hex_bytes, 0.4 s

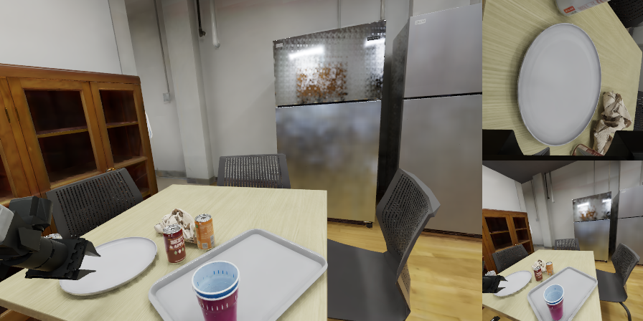R -393 349 512, -14 67 73, 10 -72 69, 32. Camera 452, -2 23 97, 100 8 0

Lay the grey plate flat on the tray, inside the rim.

88E70085982183E67791F
